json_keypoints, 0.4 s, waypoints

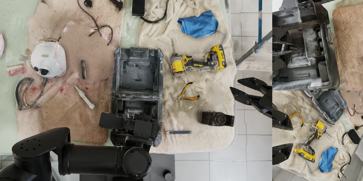R 357 -380 188, 44 36 -82, 64 -77 0, 33. L 221 -47 33, -1 0 -100, 98 -22 -1, 14. Camera 292 -6 860, 8 -4 -100, -1 -100 4
{"right": {"points": [305.2, -423.5, 287.3, 340.7, -359.7, 188.5, 374.2, -400.3, 188.4]}, "left": {"points": [222.3, -46.7, 152.7, 238.2, -50.4, 32.5, 204.6, -42.8, 32.8]}}

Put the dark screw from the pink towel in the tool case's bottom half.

{"right": {"points": [305.1, -423.5, 287.3, 340.6, -359.7, 188.5, 374.4, -400.6, 188.4]}, "left": {"points": [274.9, -15.8, 239.9, 296.3, -11.0, 120.7, 264.1, 2.1, 120.5]}}
